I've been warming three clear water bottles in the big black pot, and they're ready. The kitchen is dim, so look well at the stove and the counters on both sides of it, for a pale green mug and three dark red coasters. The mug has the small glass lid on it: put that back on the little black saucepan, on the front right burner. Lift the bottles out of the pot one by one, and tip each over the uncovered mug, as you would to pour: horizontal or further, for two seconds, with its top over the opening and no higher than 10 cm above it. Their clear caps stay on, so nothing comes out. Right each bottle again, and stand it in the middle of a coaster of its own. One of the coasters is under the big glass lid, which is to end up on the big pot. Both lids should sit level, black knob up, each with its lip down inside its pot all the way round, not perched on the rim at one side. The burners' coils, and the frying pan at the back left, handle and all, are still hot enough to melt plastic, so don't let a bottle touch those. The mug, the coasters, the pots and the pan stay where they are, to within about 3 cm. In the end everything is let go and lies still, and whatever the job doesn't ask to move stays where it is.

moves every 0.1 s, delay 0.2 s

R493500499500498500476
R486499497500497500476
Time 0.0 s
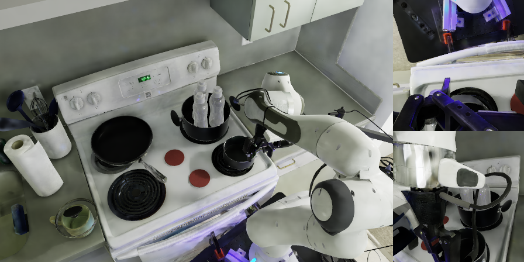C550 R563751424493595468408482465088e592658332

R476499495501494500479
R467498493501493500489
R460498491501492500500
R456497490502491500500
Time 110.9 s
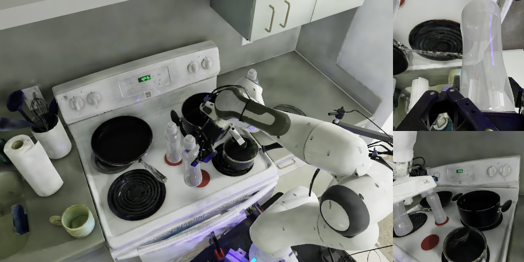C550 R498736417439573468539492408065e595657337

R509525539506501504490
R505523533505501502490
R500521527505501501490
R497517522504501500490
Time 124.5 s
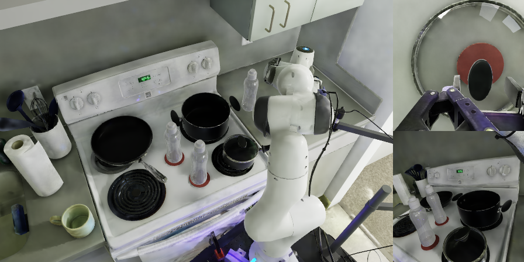C550 R611774507502600496456497410064e570665405

R497513502504499503500
R497512503505499503500
R497510503505498503500
R497508503504498502500
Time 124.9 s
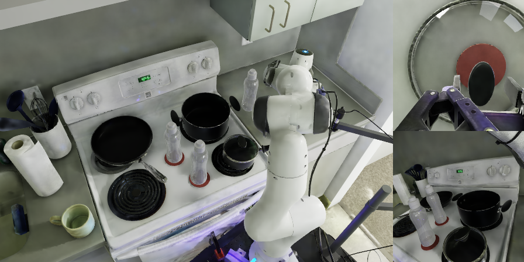C550 R611777507502600496455497411064e570666406

R497506502504498502500
R497504502504498502500
R497504502504499502500
R497504502504499502460
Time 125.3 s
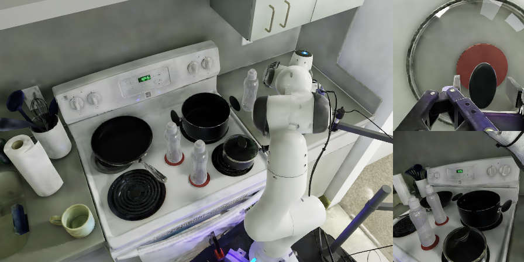C550 R610779507502600496456497410064e570666406

R497503501504499502460
R498502500503499502460
R498499499502499502460
R498497498501500501460
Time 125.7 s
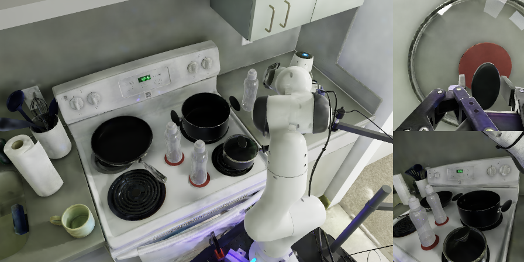C550 R610780508501600499456499410047e570666406

R499496499500500501464
R499496499500500501464
R499496500500500500464
R499496500
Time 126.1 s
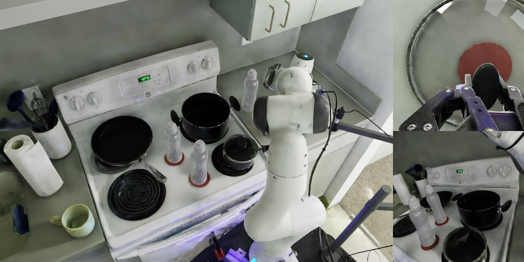C550 R610781507500600499457500410036e570666406

R499496500
R499496500
R500496500
R500497501
R501497501
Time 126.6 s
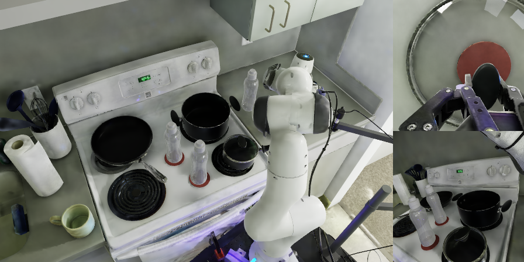C550 R610781507500600499457500410036e570666406

R501497501
R501498500
hold
hold
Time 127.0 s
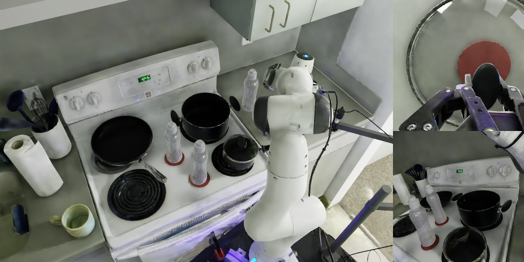C550 R610780507500600500457500410036e570666405

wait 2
R501495500
R501490500
R501478500
R501467500
R495459496
